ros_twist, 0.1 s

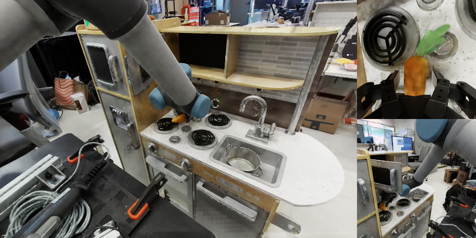R 779 142 96, 28 23 -93, -14 -95 -27, 54. Camera 195 -331 571, 63 55 -54, 63 -78 -5

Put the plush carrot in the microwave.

twist: {linear: {x: 0.002, y: 0.002, z: -0.007}, angular: {x: 0.00, y: 0.00, z: 0.00}}
gripper: {position: 0.054}
